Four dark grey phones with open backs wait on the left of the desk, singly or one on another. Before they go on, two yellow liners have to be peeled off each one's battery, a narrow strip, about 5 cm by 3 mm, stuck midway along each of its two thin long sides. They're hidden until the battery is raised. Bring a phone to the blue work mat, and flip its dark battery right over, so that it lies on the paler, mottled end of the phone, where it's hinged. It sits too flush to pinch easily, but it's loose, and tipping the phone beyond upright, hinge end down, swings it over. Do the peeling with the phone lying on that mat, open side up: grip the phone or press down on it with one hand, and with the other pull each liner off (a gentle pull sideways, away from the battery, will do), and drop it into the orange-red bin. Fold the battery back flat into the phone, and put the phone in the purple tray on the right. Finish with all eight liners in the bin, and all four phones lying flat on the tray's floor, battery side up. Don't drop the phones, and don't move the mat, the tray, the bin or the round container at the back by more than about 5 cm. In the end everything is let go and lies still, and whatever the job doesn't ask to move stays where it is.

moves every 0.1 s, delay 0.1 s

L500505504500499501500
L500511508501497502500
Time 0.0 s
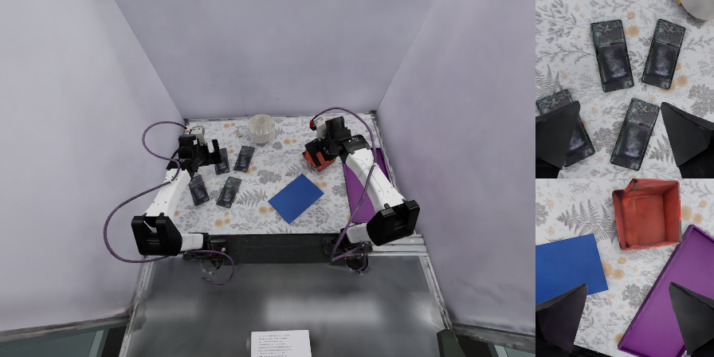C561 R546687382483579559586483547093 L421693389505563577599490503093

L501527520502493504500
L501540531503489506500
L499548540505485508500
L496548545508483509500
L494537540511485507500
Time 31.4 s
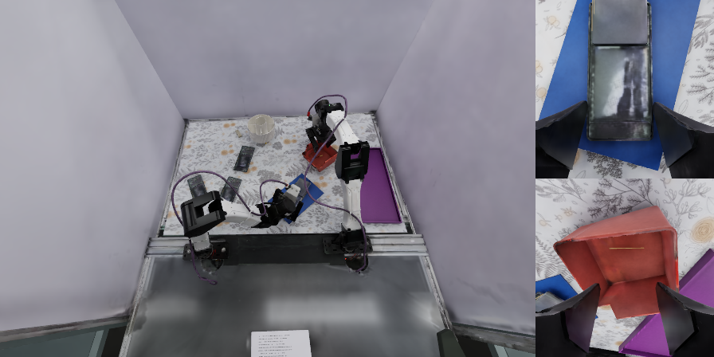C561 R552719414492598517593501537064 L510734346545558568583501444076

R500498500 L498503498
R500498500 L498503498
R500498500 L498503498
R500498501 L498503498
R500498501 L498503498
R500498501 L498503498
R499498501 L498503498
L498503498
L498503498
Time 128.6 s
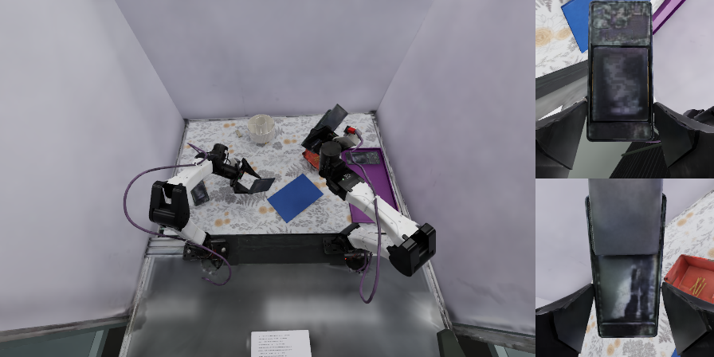C561 R542659388517505598576563483076 L474702355582557493550435557076

R518424513548492509490 L516478494485499481490
R516426508549492509490 L513478496495502488490
R515431504549491507490 L513479496502504492490
R513436499546491506490 L518481494512508498490
R512437493544492505490 L522480495521510503490
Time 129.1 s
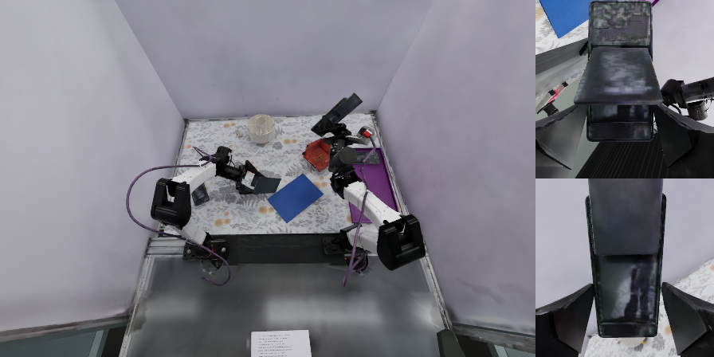C561 R552652397517471594570571509076 L479701354587548490542437566076

R506438486538492505490 L526480497531511508490
R502442482533492504490 L528477501539513510490
R500448481525494503490 L527478503544513512490
R500456483518496502490 L526482505546513513490
R504465488508500502490 L525488505546513514490
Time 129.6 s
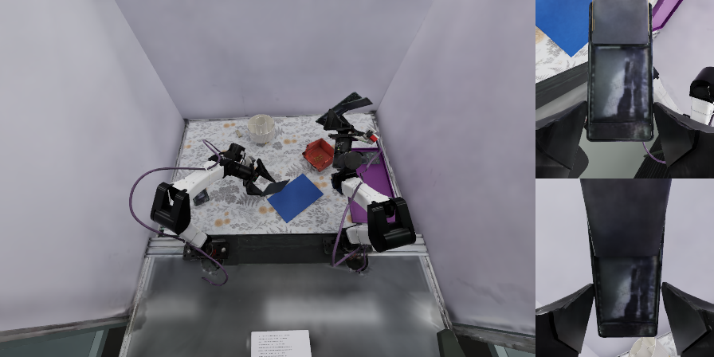C561 R555645398516450585566569528076 L488701351577564494561430537076

R509470491501502503490 L524491507547512515490
R516472493493506505490 L524491509548512514490
R521471495488509508490 L524490512549512514490
R525473497484511509490 L525490514550512513490
R526482499480511509490 L525492515551512512490
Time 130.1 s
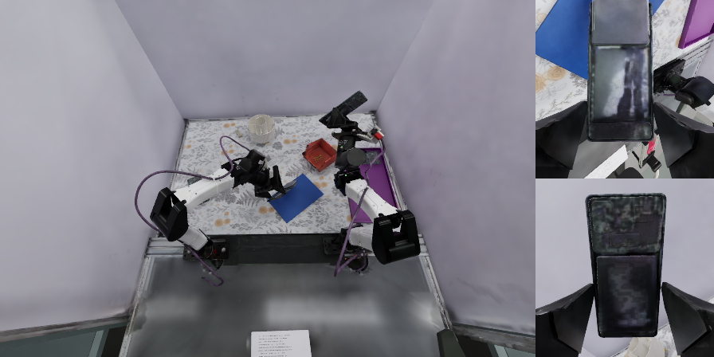C561 R559643397523461589565574516076 L497706346560579514580440491076

R527495501476512509490 L524495515551511512490
R528504501474513509490 L522500514550511512490
R530511499472513510490 L520507513549510513490
R531513496472514510490 L520509515548509512490
R534519495471515511490 L519512518542507509490
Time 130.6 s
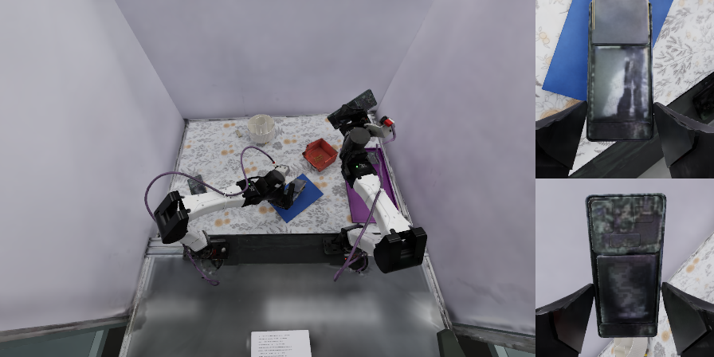C561 R568646398539495592558579480076 L504714343551576542582473450076

R534525494470515511490 L518516520537505507490
R536534491468516512490 L514515521527502503490
R537540487466517512490 L513512519520500499490
R539545483466518512490 L513504518515498495490
R538550481466518513490 L513499515511498493490
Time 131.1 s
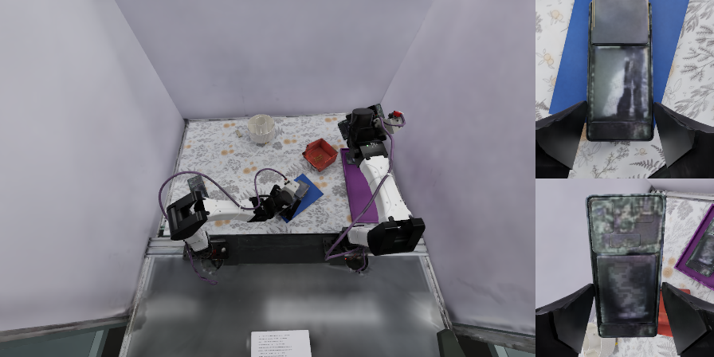C561 R581661396554539575541566437076 L506727343546568558578500438076

R537556479466517513490 L512493513509498493490
R536559479467516513490 L512489510508499494490
R533561479470515512490 L511486509507499495490
R531561480472515511490 L509487508506499496490
R528560483476513510490 L508489507505499496490
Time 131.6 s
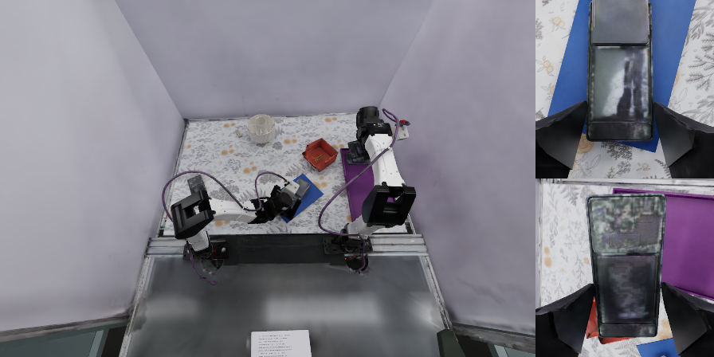C561 R596689388558574532515529405076 L507729345547564561579501439076

R527560486479512508490 L508489507505499496490
R523554492484510506490 L507490506505499497490
R520552494487508505490 L506492505503500498490
R514544500493505503490 L504495503
R511536506498504502490 L503496502
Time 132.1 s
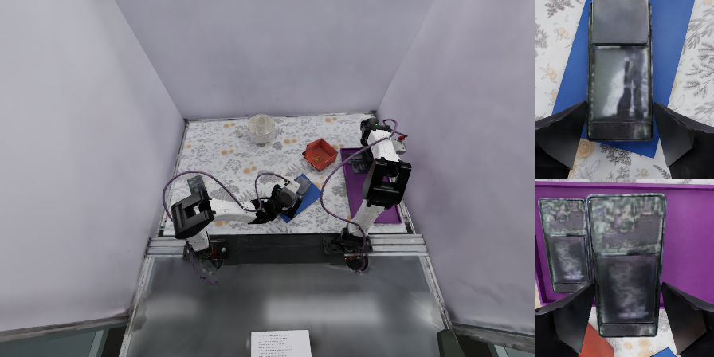C561 R605715381553585499500499400076 L508727346548560564579502439076

R509524511502502500490 L502497502
R508516514504502499490 L502496502
R507508512505502499490 L502497501
R507503510504502499490 L503497501
R506499507503501499490 L503497500
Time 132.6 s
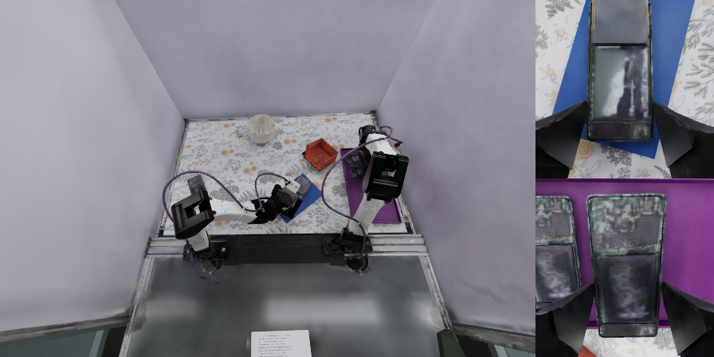C561 R606726382552586497499497400076 L509727347548560564579502439076

R506497506503501499490 L503497501
R506497505 L502498500
R505497504
R505497504
R503497503
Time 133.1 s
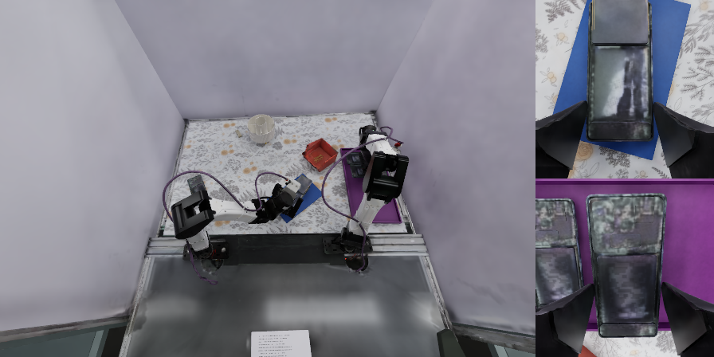C561 R607726382552585497498498400076 L509726347549559564579502439076

R502497503
R501497503
R501497503
R501497503
R501498503
R501498503
R501498502
hold
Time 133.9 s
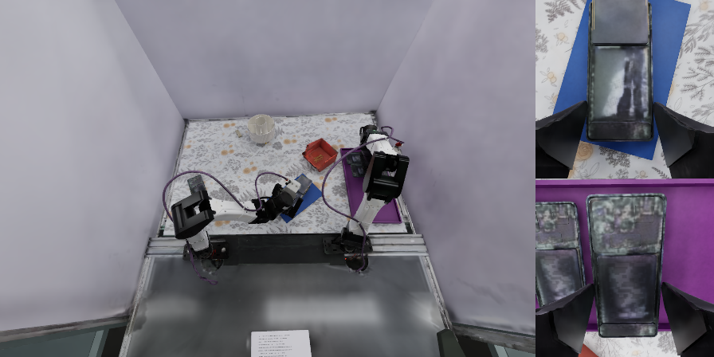C561 R607726383552585498498499400076 L509726347549559564579502439076

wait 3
R500502500 L499502499
R500503500 L499504500
R500507499 L499508500
R500511499 L499512500
R500515498 L500516499
R499519496 L500518500
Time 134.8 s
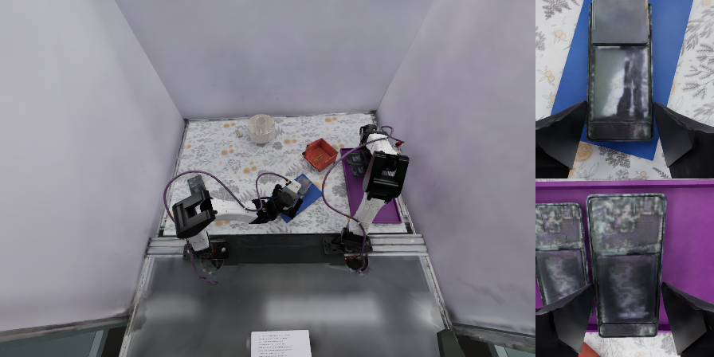C561 R608726384552585499498501400076 L509728347548561564579502438076

R499522494 L499518499
R498521493 L496518499
R499519493 L494517497
R499517493 L493516497500499500490
R498517493 L494513497
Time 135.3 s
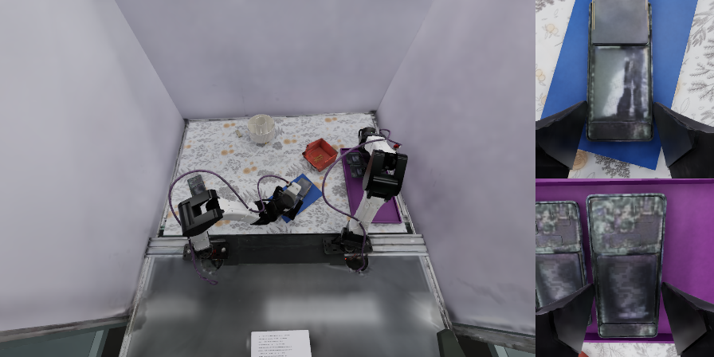C561 R608731385553585500498501400076 L510733347548560564579502438076

R498517493 L493512497499499500490
R498516493498500501514 L492512496
R498514492498500501512 L491511496
R498511493498500501511 L491511496
R497510491497500501500 L491511496
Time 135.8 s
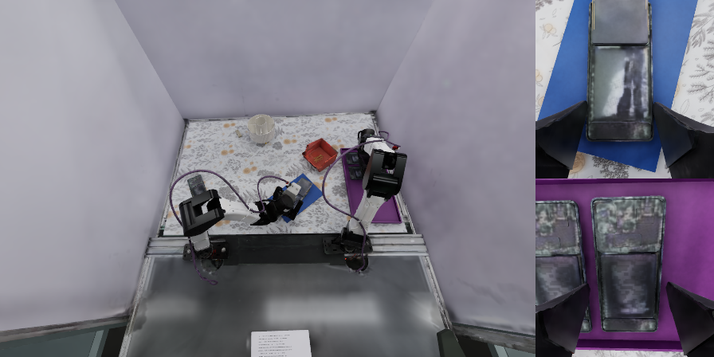C561 R608733386553585501498502400087 L510733347549560564579501439076

R497510489496500501500 L491511497
R496510489496500501500 L492510497
R496509489496500501500 L492509497499500503490
R497507490496500501500 L492509497498500504490
R497499493 L492508497498500504490
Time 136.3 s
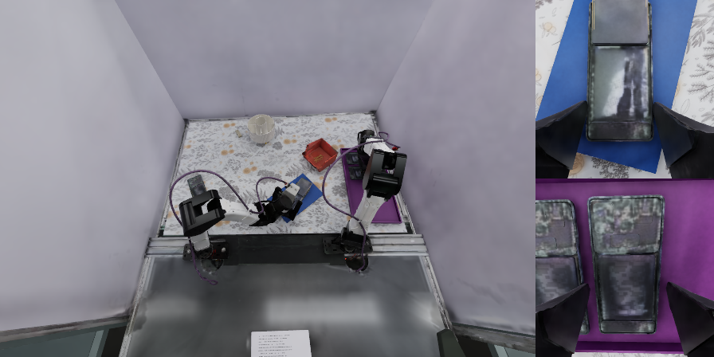C561 R608734385553585500498501400088 L510734347550558564579500439076

R498493496 L493508497498500504490
R498484497 L493508497498500504490
R498475498 L493508497498500504490
R494469498499497500500 L493508497498500504490
R490465497499494500500 L493507498498500504490
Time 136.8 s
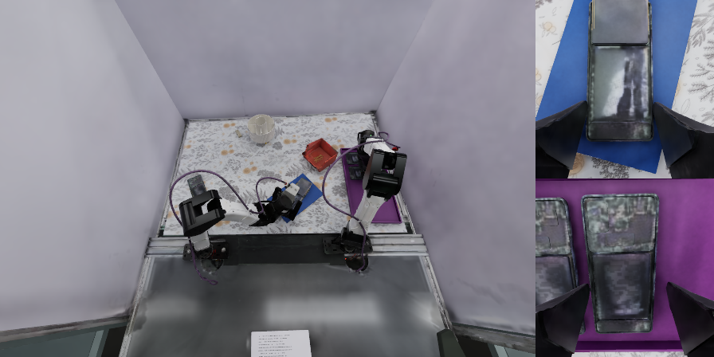C561 R608733383552585498498499400088 L510734347550558564579500439076

R481468495498486500477 L493507498499500504490
R474471494497478501477 L495506498499500503490
R463478493496468502483 L495506497499500503490
R456487488493462502500 L495506498499500503490
R454493488492457503500 L495506498499500503490
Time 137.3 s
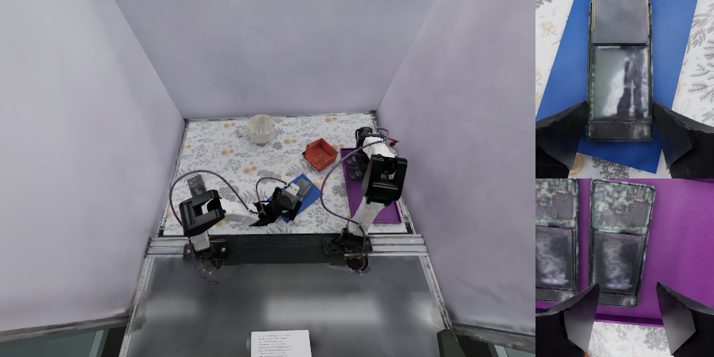C561 R601726380552585504515495401065 L510734347550558564579500439076

R454493492492454503500 L495506498499500503490
R455493495492451504500 L495506498499500503490
R454493495492449504500 L495505498499500503490
R454493494492447504500 L495505498
R453494493492445505500 L495505498
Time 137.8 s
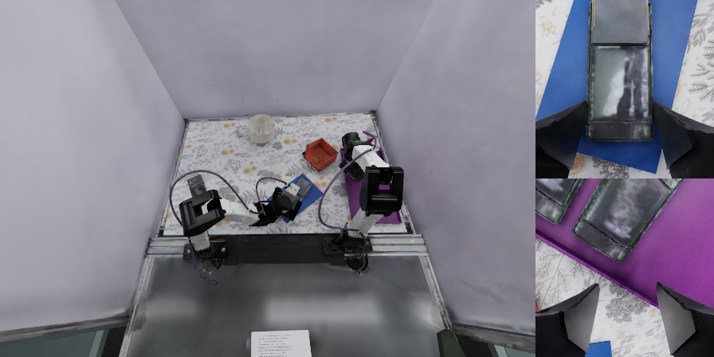C561 R586725375543589518563485424065 L510734347550558564579500439076

R452494493492444505500 L496505498
R452494493492443505500 L496505498
R451495492491443505500 L496505499
R451495491491443505500 L496505499
R451495490491444505500 L496505499
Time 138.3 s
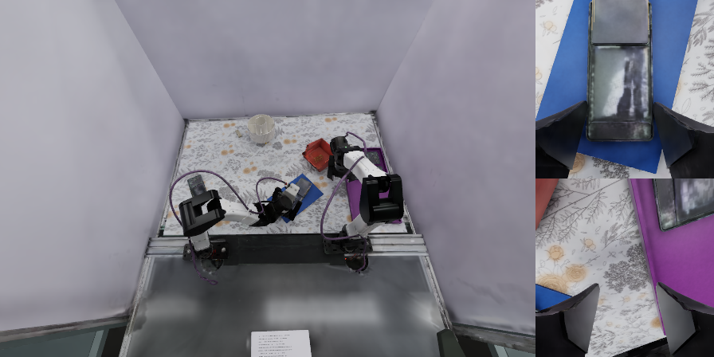C561 R570725372524593528596482478065 L510734347550558564579500439076

R452496486490445505500 L497505498
R452496484490447505500 L497505498
R452495483490449505500 L497505498
R452494484491451506500 L497505498
R451493485492453506500 L497505498
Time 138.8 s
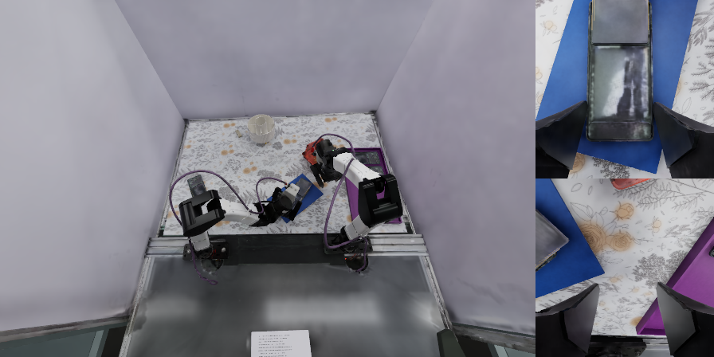C561 R554725367504597524591486539065 L510734347549558564579500439076

R454495488493459506500 L497505498
R456499489494464505500 L497505499
R465508490495473505500 L497505498
R471514491496480505500 L497505498
R478518494498487505500 L498505498
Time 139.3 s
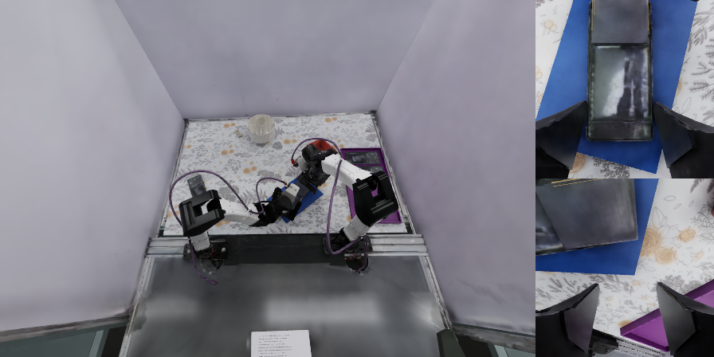C561 R542727363494599515568493573065 L509734347549559564579500439076

R481523495498491504500 L497505499
R482520497499494504500 L498505499
R481515502500495504500 L498505498
R483508503501496505500 L498505498
R484505503501497505500 L498504498
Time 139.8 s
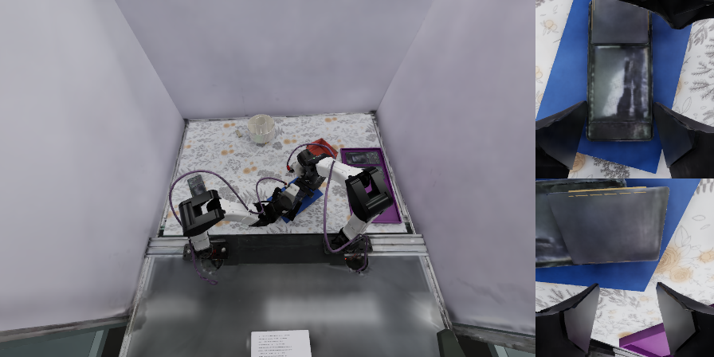C561 R538734362493599512563494578065 L509734347549559564579500439076

R487503500500497504500 L498504499
R488502498499497504500 L498505498
R489501497499497504500 L498505498
R489500497499497504500 L498505498
R489500497499497504500 L498504499
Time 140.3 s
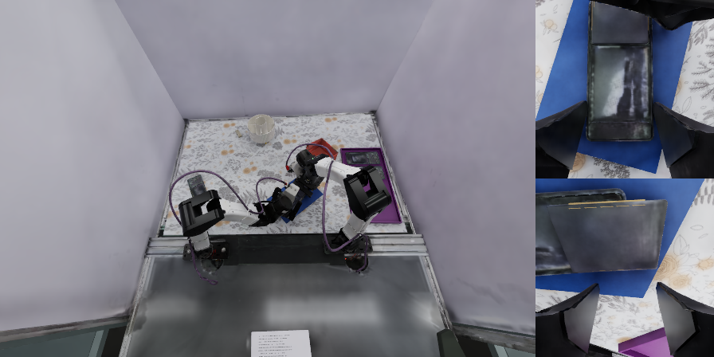C561 R537735363493599513562494578065 L509734346549559564579500439076

R490500497499497504500 L498505499
R491500497499498503500 L498505498
R494500498499498503500 L499504498
R496500499 L499505498
L499504499
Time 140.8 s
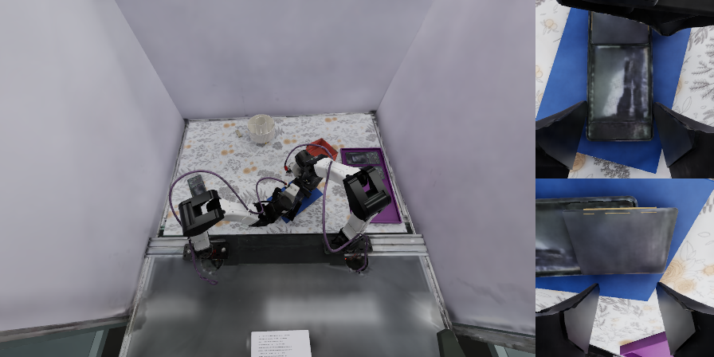C561 R535735362490599512561497579065 L509734346549559564579500439076

L499504499
L499504499
L499504499
L499504499
R500500501 L499504499
R499500501 L499504499
R496500501 L499504499
R494500502501501499500 L499504499
R491500504 L499504499
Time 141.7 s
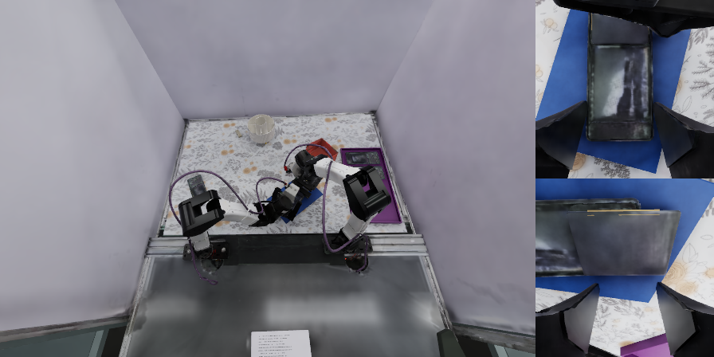C561 R534735362489599512560498580065 L509734346549559564579500439076

R490499507 L499504499
R491498509501503500500 L500504499
R492495511502503501500 L500504498
R494494509502503501500 L500504499
R495494509503503501500 L500504499
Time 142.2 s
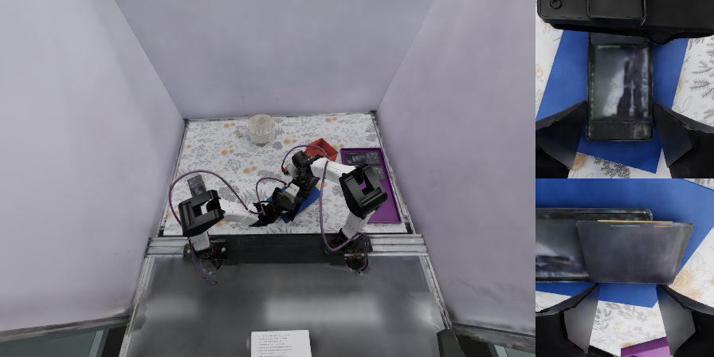C561 R532736361489599509558499581065 L509734346549559564579500439076

R495494509503503501500 L499504499
R495494509503503501500 L500504499
R495494509503503501500 L499504500
R495495508503503501500 L499504500
R496497506502502501500 L500504499
R498499504 L500504499
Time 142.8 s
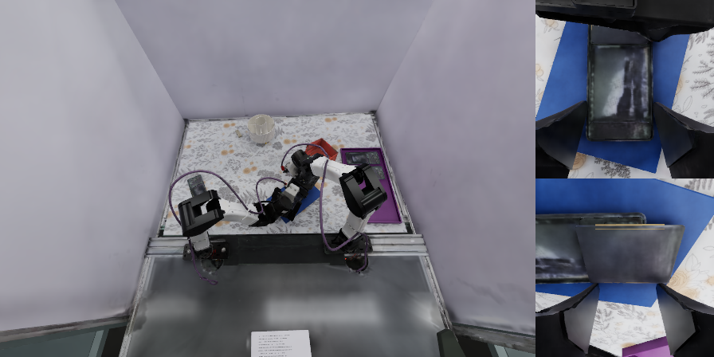C561 R531735363489599511560498580065 L509734346549559564580500440076

R499499503 L501504499
R499499502 L500504499
R499500502 L501504499
R499500502 L501504499
R499500502 L501504499
R499500502 L501504499
L501504499
L501504499
L501504499
L500504500
R499500502501500500494 L500504500
R499501502501500500494 L501504499
R499501502501500500489 L501504499
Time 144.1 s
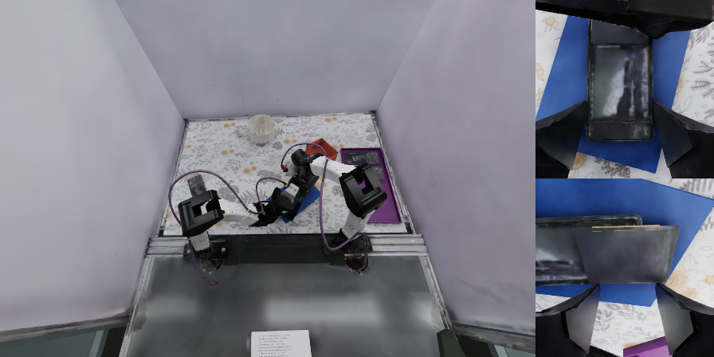C561 R531735363489599512561497579061 L509734346548559564580500440076

R498501501501500500493 L501504499
R498501501500500500495 L501504499
R498501501 L501504499
R499501501500500500493 L501504499
R499501501500500500493 L501504500
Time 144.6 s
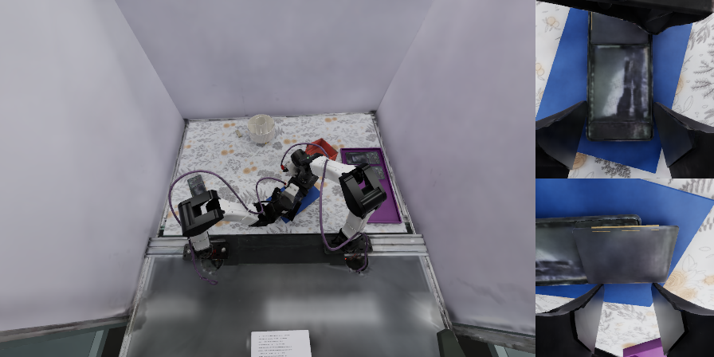C561 R531735363489599512561497579053 L509734346548559565580500440076

R499501501500500500495 L501504500
L501504500
L501504500
L501504499
R499501501501500501504 L501504499
L501504499
L501504500
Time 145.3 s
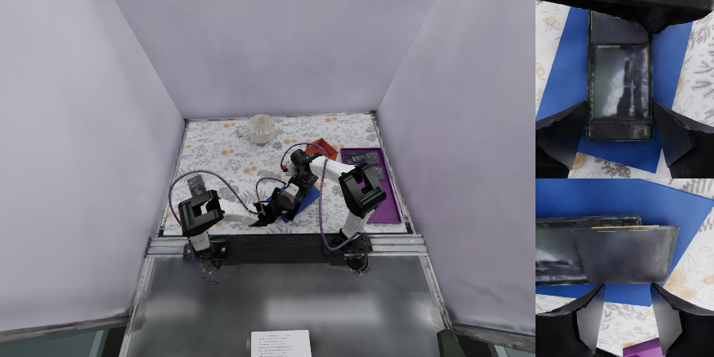C561 R531735363490599512561497579052 L509734346548559565580500440076

L501504500
L501504499
L501504499
L501504499
R500501500501501500500 L501504500
R501501500501502500500 L501504499
R504501498501507500500 L501504499
R508501496501512500500 L501504499
R513501493501517500500 L501504500
R517501489500522500500 L501504500
R520501486499521500500 L501504500
R524501483497519499500 L501504499
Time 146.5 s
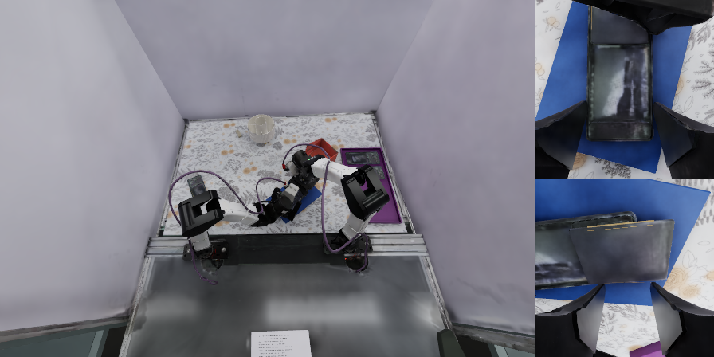C561 R532735363488598516567496574051 L509734346548559565580500440076

R524501482496514497507 L501504499
R525501481495510496500 L501504499
R524501481494507494500 L501504499
R524501482493506494500 L501504499
R524501482493506493500 L501504499
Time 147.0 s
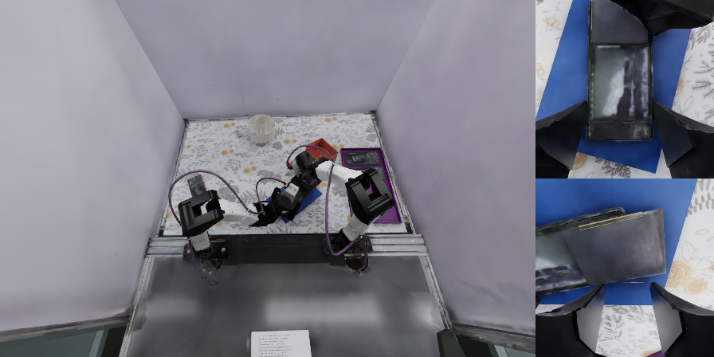C561 R532735363486597520574497567051 L509734346548559565580500440076

R524501482493506493500 L501504500
R524501481493505493500 L501504500
R524501481493505493500 L501504499
R523501482492504493500 L501504499
R519502483492503493500 L501504499
R510501483492501495500 L501504500
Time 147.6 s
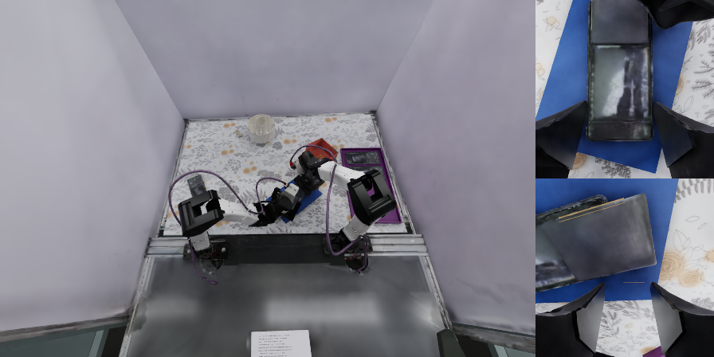C561 R537735362489597521578495563051 L509734346548559565580500440076

R504500484493499497500 L501504499
R501500488495499499500 L501504499
R498500492497499500500 L501504499
R497499496 L501504499
R497499498 L501504500
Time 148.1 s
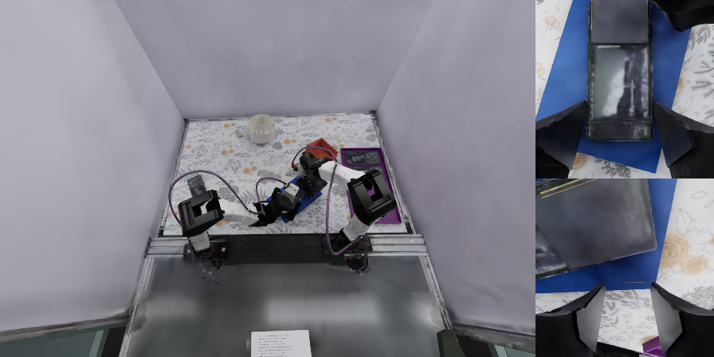C561 R539735359493599516578495562052 L509734346548559565580500440076

R496499499 L501504499
R496499500 L501504500
R497499501 L501504499
R497499501 L501504499
R498499502 L501504499
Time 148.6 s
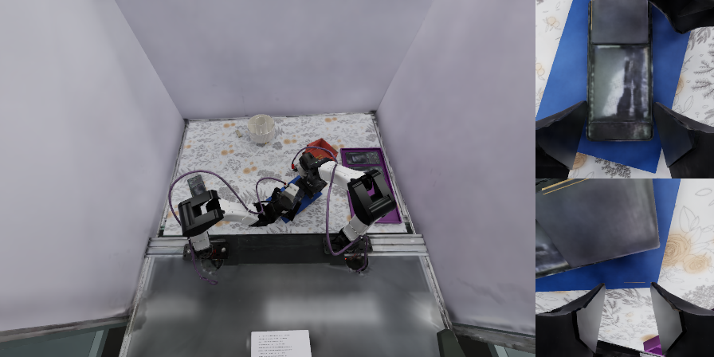C561 R539735358493599515578496563052 L509734346548559565580500440076

R498499501 L501504499
L501504500
L501504500
L501504500
L501504499
L501504499
R501497501 L501504499
R501493502 L501504499
R503483504 L501504499
R504473507 L501504500500500501490
R506461519501501500500 L501504500
R509454528500502501500 L501504500
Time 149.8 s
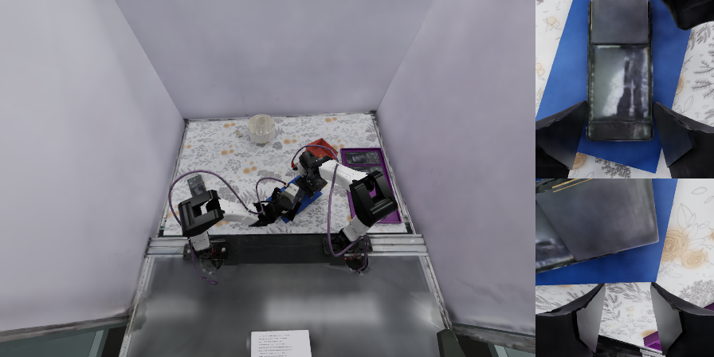C561 R538731359492598516578496563052 L509734346548559565580500440076

R516453543499503501500 L501504500
R521456551497504500500 L500504500
R524469559495504499500 L501504500
R525478561494503499500 L501504500
R525491564494503500500 L501504500
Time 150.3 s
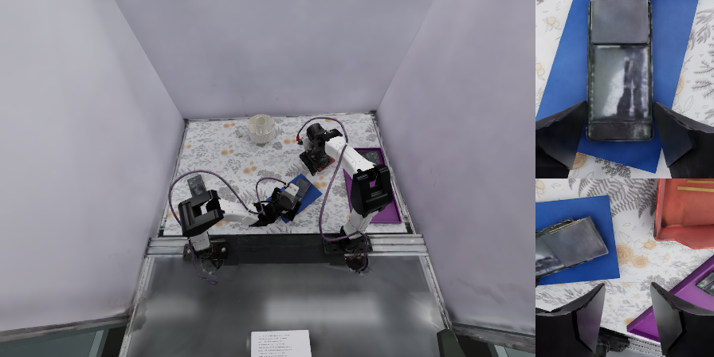C561 R542712381490597521583496555052 L509734346548559565580500440076

R526499566494503501500 L500504500
R523510559495503501500 L500504500
R521517550495502501500 L500504500
R516522532495500501500 L500504500
R512522522496499500500 L500504500
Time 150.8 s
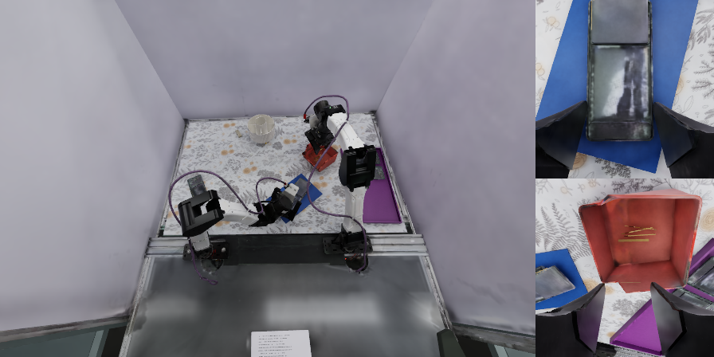C561 R549713407490597520587499549052 L509734346548559565580500440076

R510519512497499500500 L500504500
R508516510 L500504500
R508511508 L500504500
R508508508 L500504500
R508506507 L500504500
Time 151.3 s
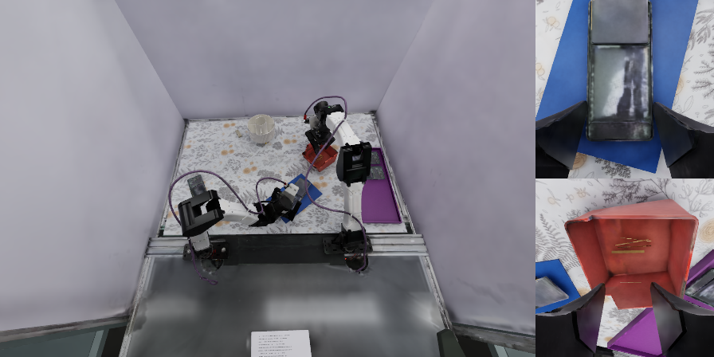C561 R550718410490598517587501549052 L509734346548559565580500440076

R508506507 L500504500
R507506507 L500504500
R507505507 L500504500
R507505506 L500504500
R504503504 L500504500
R501500502 L500504500
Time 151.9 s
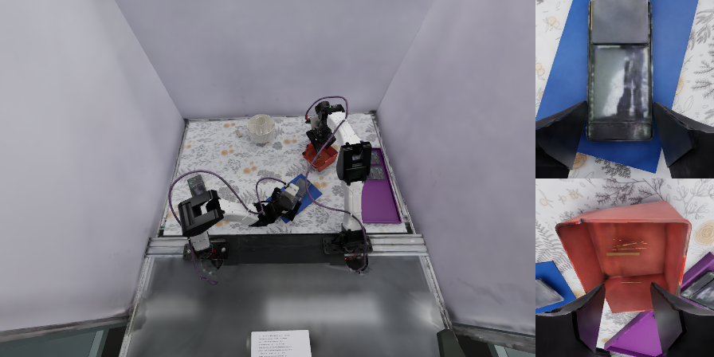C561 R552719411490598516587501549052 L509734346548559565580500440076

R499499502 L500504500
R498499502 L500504500
L500504500
L500504500
L500504500
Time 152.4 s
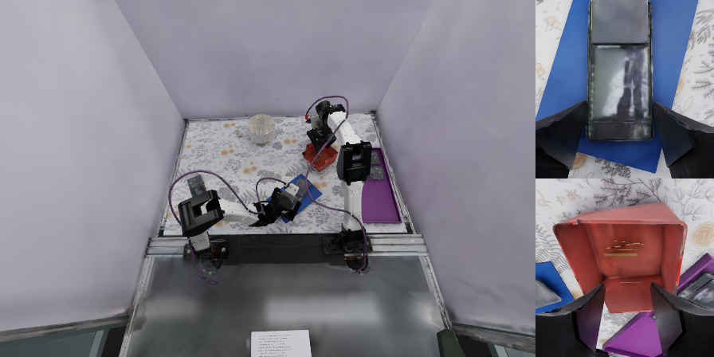C561 R553719412490598517587501549052 L509734346548559565580500440076

L500504500
R499500499500500500514 L500504500
R499500499500500500512 L500504500
R499500499500500500509 L500504500
L500504500
L500504500
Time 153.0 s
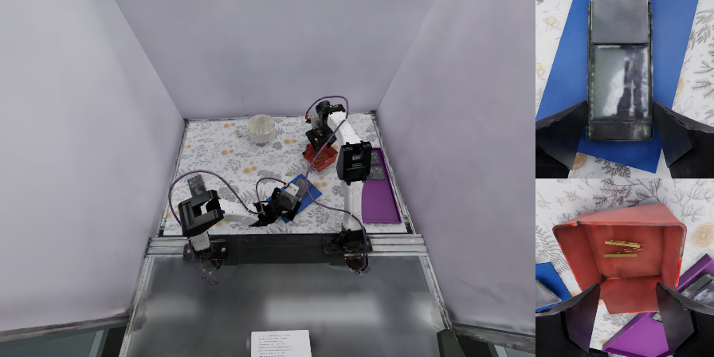C561 R553719412490598517587500549064 L509734346548559565580500440076

L500504500
L500504500
L500504500
L500504500
L500504500
L500504500
L500504500
L500504500
L500504500
L500504500
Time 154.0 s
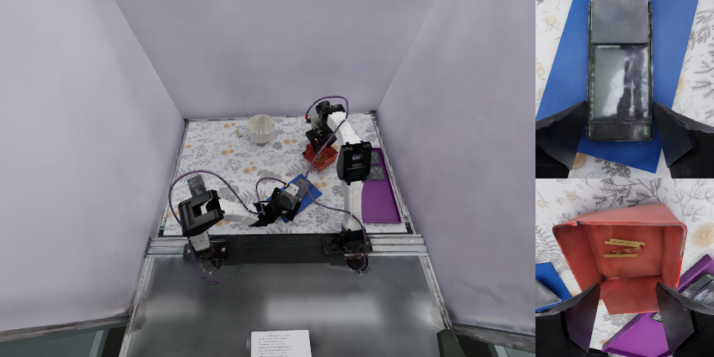C561 R553719412490598517587501549064 L509734346548559565580500440076

L500504500
L500504500
L500504500
L500504500
R500496500 L500504500
R500493500 L500504500
R499485499 L500504500
R498477498500499500500 L501504500
R488471491500496500500 L501504500
R478471481499492499500 L501504500
R460481463497487498500 L501504500
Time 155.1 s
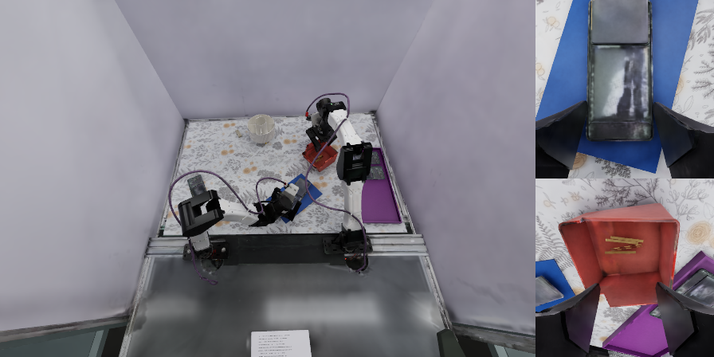C561 R552715412490598518587500550064 L509734346548559565580500440076

R447482452498482497500 L501504500
R441492445498481497506 L501504500
R441500449500481497506 L501504500
R445517456501484497500 L501504500
R447530462502486497500 L501504500
